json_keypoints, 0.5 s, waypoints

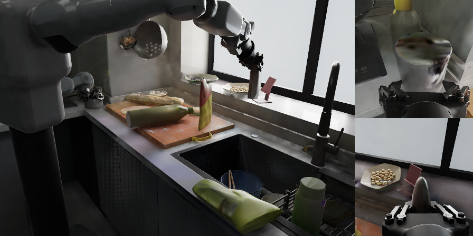R 689 -514 308, 82 0 -58, 0 -100 -1, 31. L 577 399 41, 59 57 -58, 70 -71 1, 89. Camera -490 -921 553, 77 53 -35, 56 -83 0
{"right": {"points": [590.9, -514.7, 377.1, 688.9, -488.7, 308.1, 689.0, -539.8, 307.8]}, "left": {"points": [506.2, 331.1, 110.0, 615.0, 360.2, 41.3, 538.4, 438.3, 40.3]}}

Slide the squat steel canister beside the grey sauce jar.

{"right": {"points": [713.8, -526.1, 339.0, 820.0, -550.6, 287.8, 813.9, -569.6, 288.1]}, "left": {"points": [539.6, 361.7, 109.6, 646.4, 396.7, 40.5, 566.2, 471.2, 41.1]}}
